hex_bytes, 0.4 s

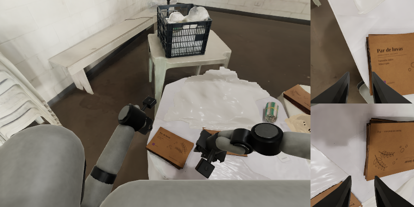R 164 551 275, -29 94 19, -81 -35 47, 31. L -37 554 393, 36 87 33, 79 -10 -61, 30. Base. Camera 630, -1 72 70, 100 1 0

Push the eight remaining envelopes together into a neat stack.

7EB7F67FA8077F37FCA737EC7D37F782A7F4800A77800800800
